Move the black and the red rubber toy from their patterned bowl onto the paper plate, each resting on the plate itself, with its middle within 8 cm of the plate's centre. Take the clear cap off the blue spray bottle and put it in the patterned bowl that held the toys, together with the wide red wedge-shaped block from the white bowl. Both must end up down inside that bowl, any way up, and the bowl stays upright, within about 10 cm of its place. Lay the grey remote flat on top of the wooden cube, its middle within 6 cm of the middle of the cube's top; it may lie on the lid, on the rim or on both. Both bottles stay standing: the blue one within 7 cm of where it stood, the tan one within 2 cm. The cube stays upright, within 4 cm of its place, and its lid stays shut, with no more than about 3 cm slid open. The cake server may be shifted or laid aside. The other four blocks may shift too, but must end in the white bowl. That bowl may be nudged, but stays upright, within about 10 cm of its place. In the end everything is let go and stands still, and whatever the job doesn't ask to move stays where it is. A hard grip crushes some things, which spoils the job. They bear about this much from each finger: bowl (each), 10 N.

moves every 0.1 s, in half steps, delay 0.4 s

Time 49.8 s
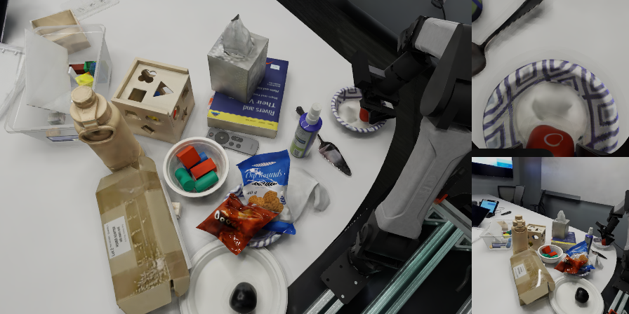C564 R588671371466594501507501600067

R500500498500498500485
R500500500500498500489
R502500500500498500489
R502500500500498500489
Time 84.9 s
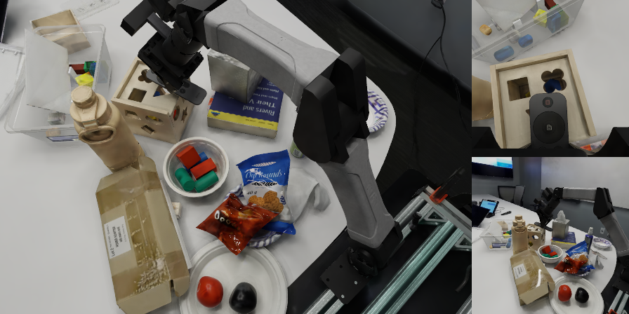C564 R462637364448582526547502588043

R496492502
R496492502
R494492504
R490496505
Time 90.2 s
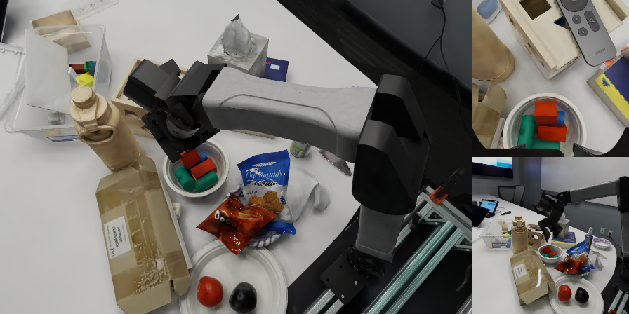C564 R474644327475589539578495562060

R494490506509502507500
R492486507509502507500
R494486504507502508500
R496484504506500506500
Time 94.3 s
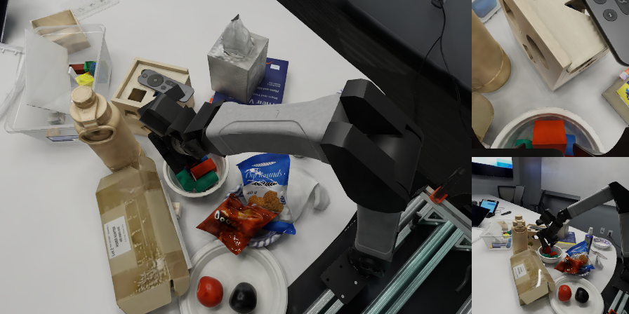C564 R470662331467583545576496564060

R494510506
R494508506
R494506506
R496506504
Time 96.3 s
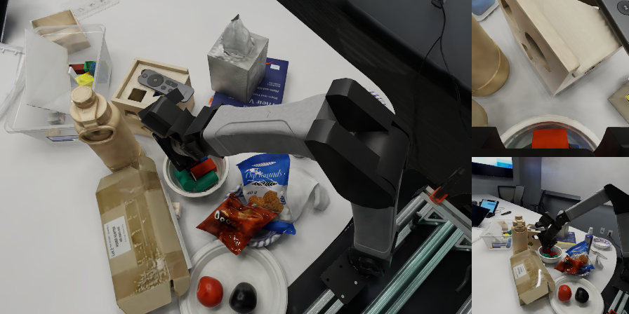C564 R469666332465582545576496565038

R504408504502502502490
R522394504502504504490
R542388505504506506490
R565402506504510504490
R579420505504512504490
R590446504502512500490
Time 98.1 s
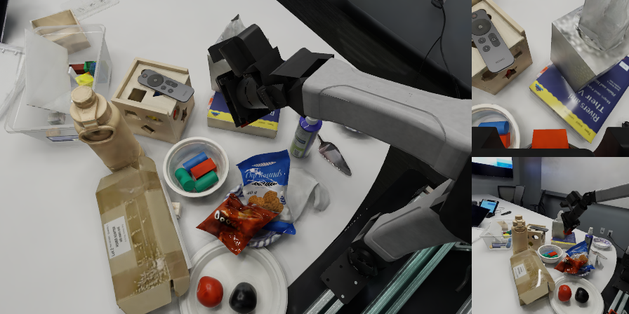C564 R504637346471578555587498549038

R565476542504502504490
R563476540506502506490
R563476542509502507490
R563478544511502507490
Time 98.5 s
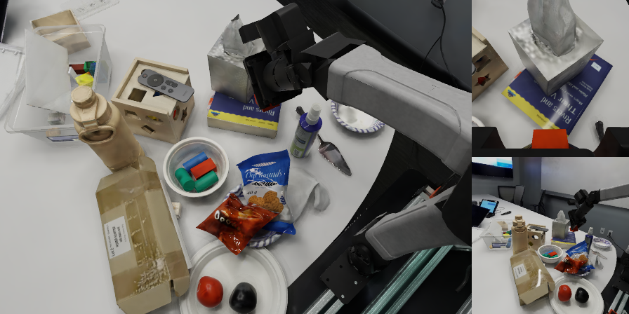C564 R516636355474578557590498543038

R563480544513502507490
R565490540513502507490
R565498538513502507490
R566506534512502505490
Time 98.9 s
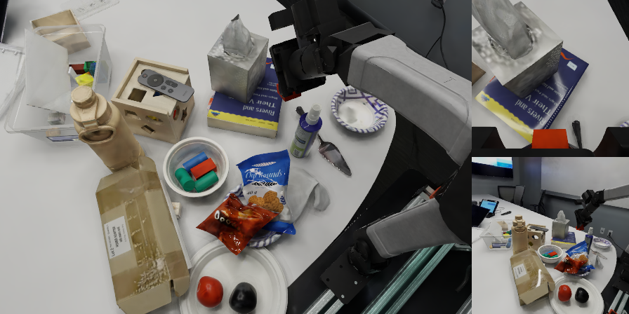C564 R529636362477578558592499538038

R564508534514502505490
R562512534515502507490
R562518532517502507490
R562524530517502507490
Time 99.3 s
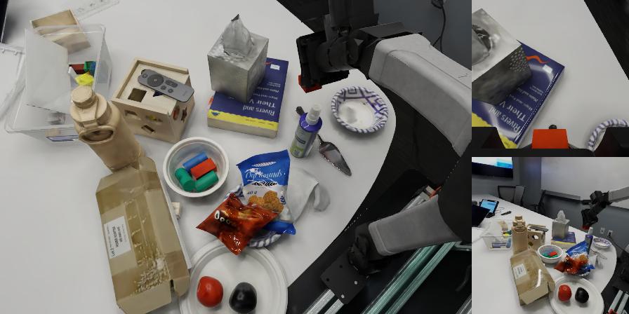C564 R541637368479576562594500533038

R562530528516502505490
R560534528516502505490
R560536528516502505490
R558540526518502505490
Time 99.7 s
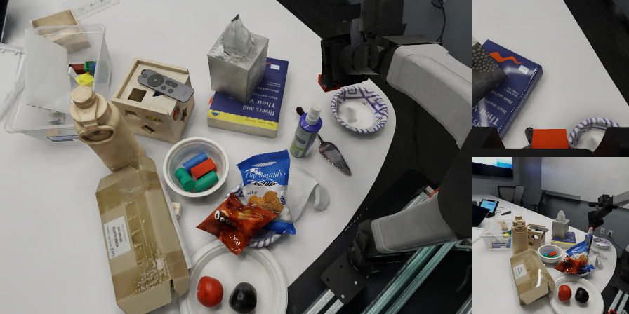C564 R554641372480572566596501528038

R558540526518502503490
R554544524518500503490
R550544527518500503490
R532526524516498501490
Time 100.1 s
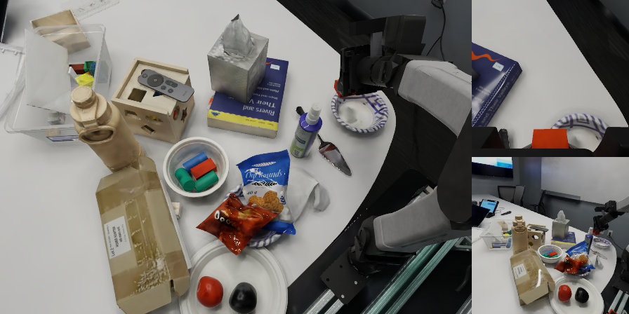C564 R566649374482569570597502523038

R519524521516498501490
R511522521516496501490
R511528517514498501490
R513524513510500499490
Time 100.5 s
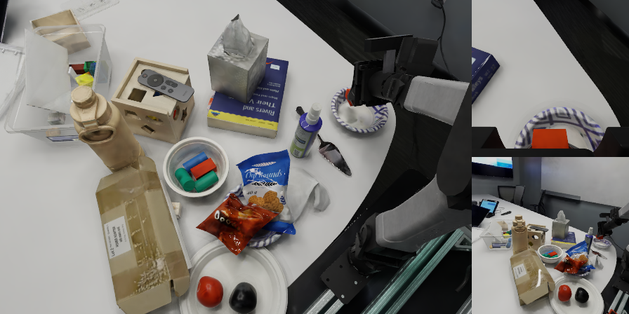C564 R576659375484566573598503519038

R507518512508498499490
R503510516508498499490
R501512512508498499490
R501516508
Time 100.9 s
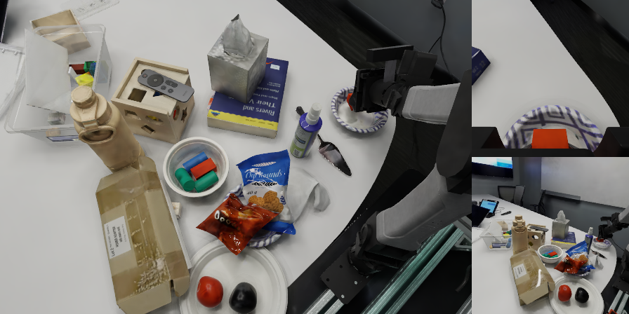C564 R578665376484564575598503519038

R500516504
R502514506
R502512506
R502510506
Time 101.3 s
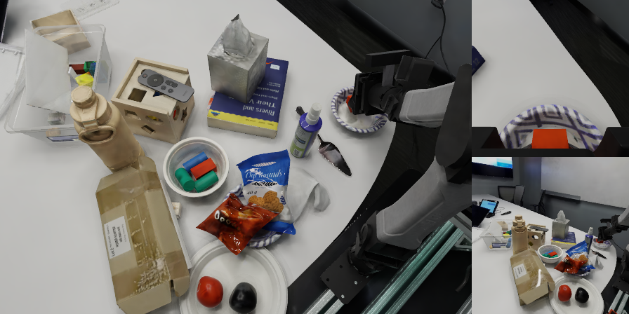C564 R579668377484562577598502519038

R500506504
R498502504
R498498504
hold
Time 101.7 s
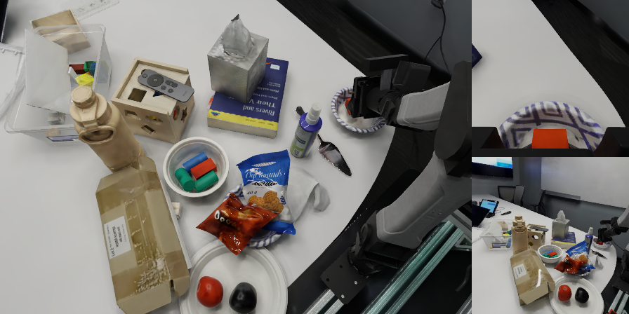C564 R579671377484562577598501519038

hold
hold
hold
hold
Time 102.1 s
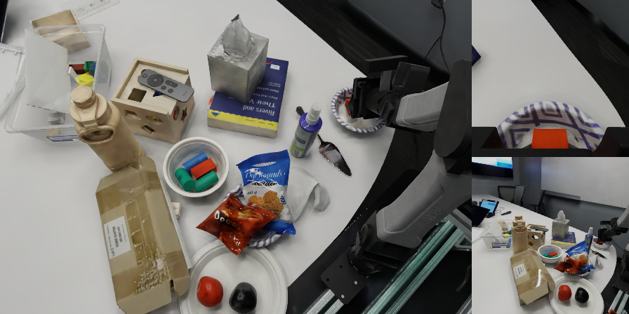C564 R579672378484561577598501519038

hold
hold
hold
R502500500500500500519
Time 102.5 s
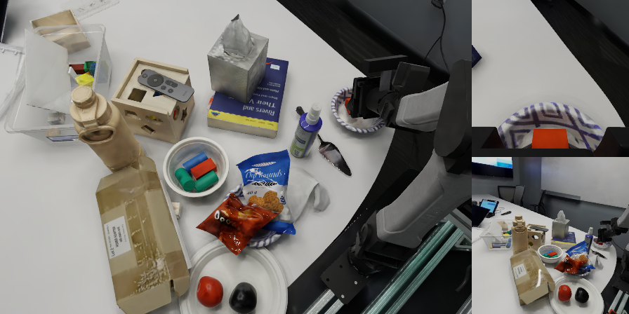C564 R579672378484561578598501520038

R500500500500500500519
R500500500500500500515
hold
hold
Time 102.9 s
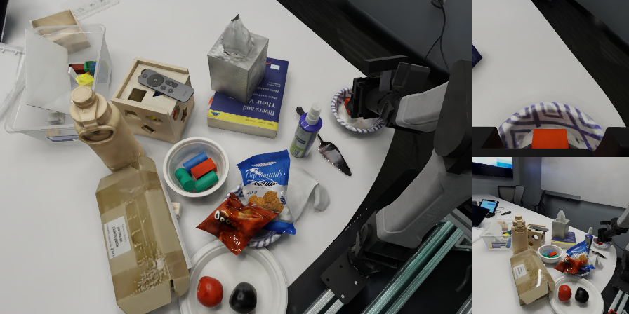C564 R579672378483560578598501520039

hold
hold
hold
R503474490
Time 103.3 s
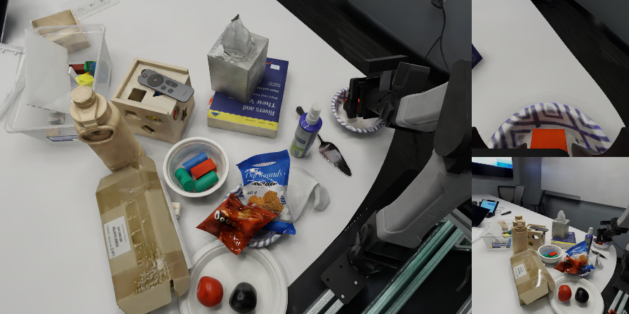C564 R579672378483560578598501520056

R505448482
R506424470
R508408463500500500500
R507414451496498500500
R508428441490498501500
R509436433486496501500
R509436431486496501500
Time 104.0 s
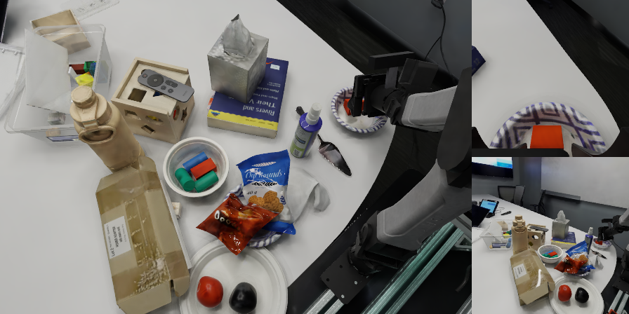C564 R580665376484560579598501519056

R505436427486496501490
R501438424486496499490
R491438422484496499500
R485436423482496499500
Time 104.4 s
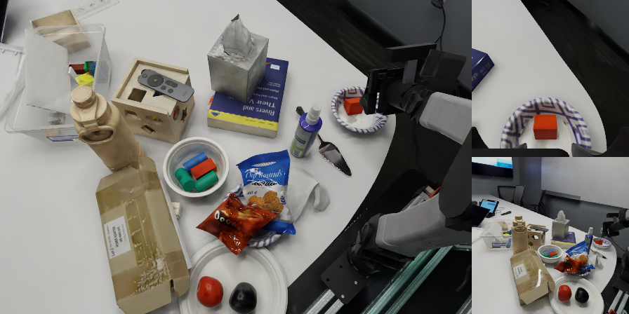C564 R583654368485561578598500519056

R463438434482496499500
R448440443480498499500
R435448452478500498500
R425452461478502498500
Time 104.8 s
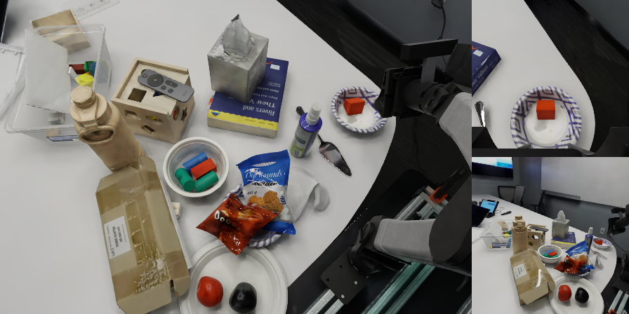C564 R585644359485565575598500519047

R429454461478508498500
R435452458478512498500
R439448456480514497500
R443446456482514495500
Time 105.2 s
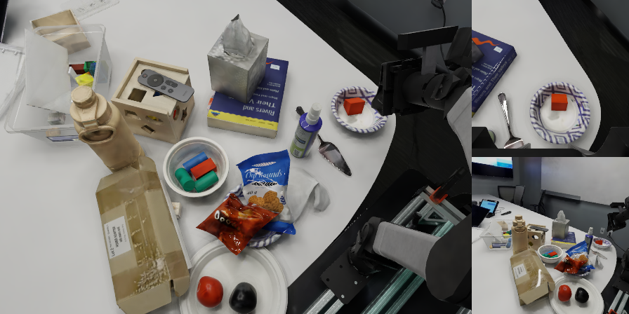C564 R577635353483570570597500524046

R443448456482514495500
R441450456480514495500
R441454458478514496500
R445460460478514494500
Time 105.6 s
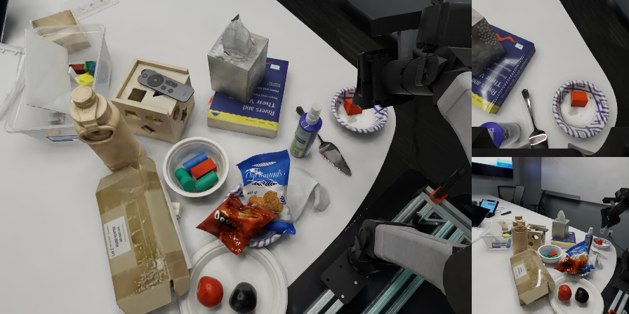C564 R564629350483576563597501526046

R467474464482514495500
R476478466484514495500
R478480467486514495500
R474474472488512495500
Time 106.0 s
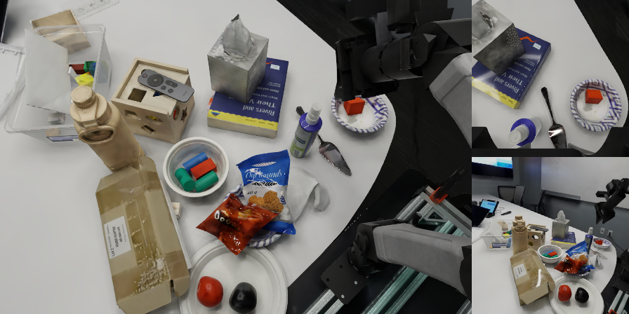C564 R551620346483580557596501526046

R474476476492508497500
R487490481494510496500
R493502486494510496500
R493508490496508496500
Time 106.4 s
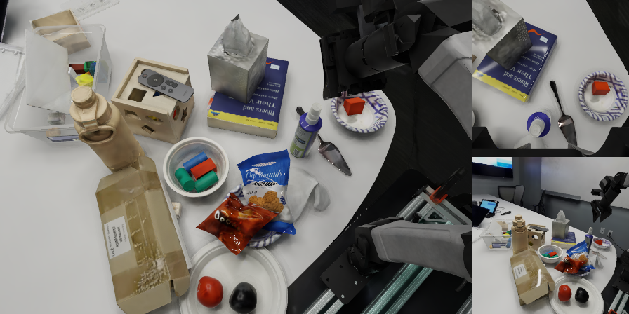C564 R545617343486585551597502524046

R494510494496506496500
R494510494
R494512494
R492514497
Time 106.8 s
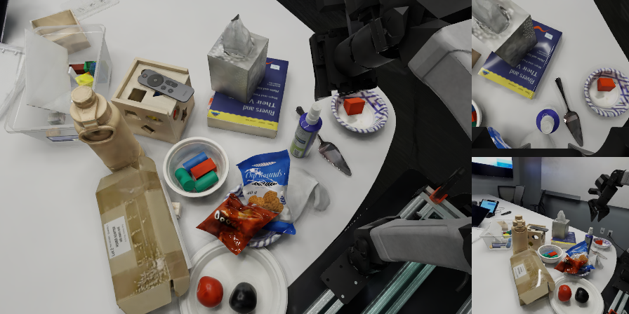C564 R541617341487587549597502523046

R494508498
R496502502
hold
hold
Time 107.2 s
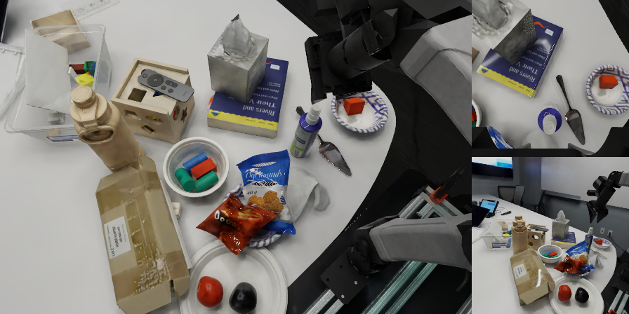C564 R540619341489588547598501522046

hold
hold
hold
hold
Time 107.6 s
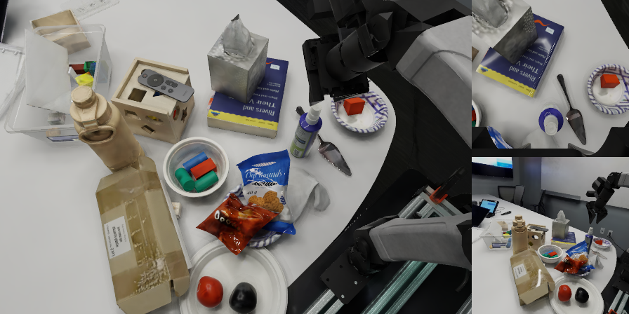C564 R540620341489588546598501522046

hold
hold
hold
R500518504
